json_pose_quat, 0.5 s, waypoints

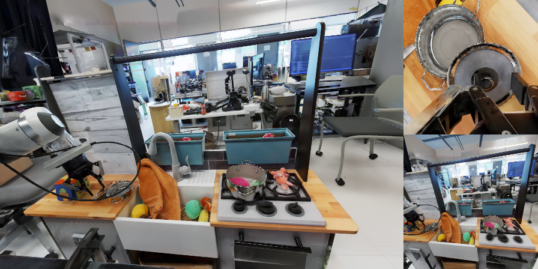R 627 162 43, -2 -40 -92, -78 59 -24, 42. Camera 190 -370 423, 92 19 -35, 16 -98 -11
{"arm": {"position": [0.627, 0.162, 0.043], "rotation": [0.096, 0.419, -0.885, 0.179], "gripper": 0.042}}

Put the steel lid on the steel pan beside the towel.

{"arm": {"position": [0.639, 0.160, 0.035], "rotation": [0.089, 0.427, -0.877, 0.204]}}
